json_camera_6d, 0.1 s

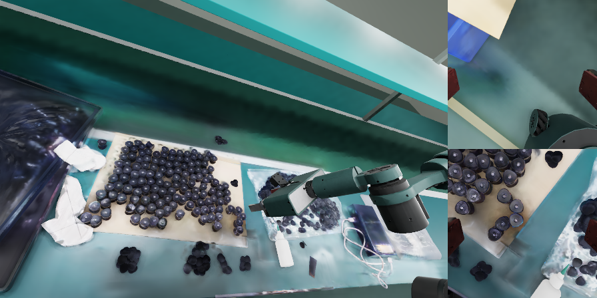R 110 134 567, -54 33 77, 72 -29 63, 86. L -582 544 195, -55 14 82, 72 -42 55, 86. Base. Head -34 56. Camera 577, 38 -59 -71
{"right": {"position": [0.110, 0.134, 0.567], "rotation": [-0.434, -0.897, 0.083, 0.722, -0.292, 0.627], "gripper": 0.086}, "left": {"position": [-0.582, 0.544, 0.195], "rotation": [-0.428, -0.895, -0.130, 0.717, -0.423, 0.554], "gripper": 0.086}, "base": [0.000, 0.000, 0.000], "head": [-0.598, 0.978]}

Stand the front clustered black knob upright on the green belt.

{"right": {"position": [0.078, 0.154, 0.554], "rotation": [-0.352, -0.923, 0.155, 0.787, -0.202, 0.583], "gripper": 0.047}, "left": {"position": [-0.582, 0.543, 0.195], "rotation": [-0.429, -0.894, -0.130, 0.717, -0.424, 0.554], "gripper": 0.086}, "base": [0.000, 0.000, -0.002], "head": [-0.596, 0.978]}
